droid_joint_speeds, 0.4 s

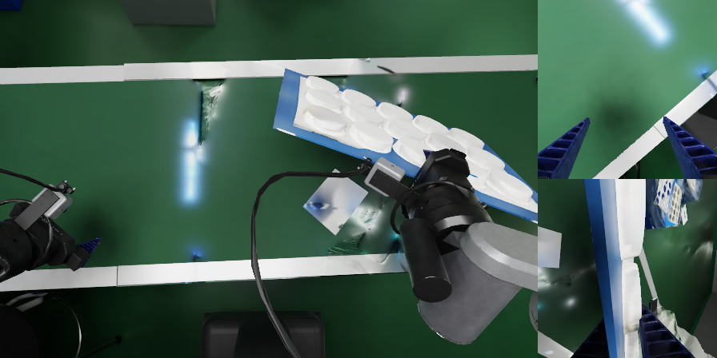R joints -68 -83 54 -136 -49 86 -84, 439 -283 310, 66 -14 -74, 69 -29 67, 21. L joints 1 101 -15 -117 92 41 104, 333 361 173, 31 -23 -92, -63 -78 -2, 94. Camera 300 0 877, 18 -3 -98, 0 -100 3

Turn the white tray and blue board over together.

[0.51, 0.33, 0.63, -0.06, 1.67, 0.00, 0.29, 1.00, 0.00, 0.00, 0.00, 0.00, 0.00, 0.00, 0.00, 0.09]
